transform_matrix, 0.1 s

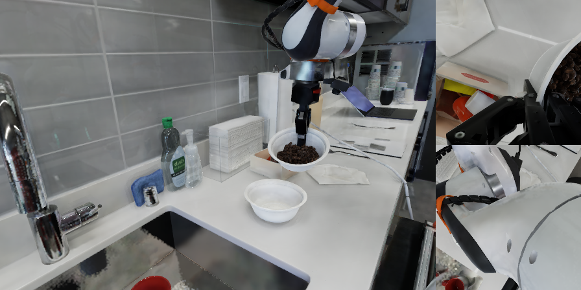R 387 -203 151, -1 3 -100, -29 96 3, 7. Camera 100 450 385, 65 -69 -32, -74 -67 -5
matrix: -0.956 -0.294 -0.008 0.387 -0.294 0.955 0.028 -0.203 0.000 0.030 -1.000 0.151; gripper: 0.007

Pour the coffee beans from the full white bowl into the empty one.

matrix: -0.953 -0.302 0.006 0.410 -0.302 0.953 -0.021 -0.204 0.000 -0.022 -1.000 0.148
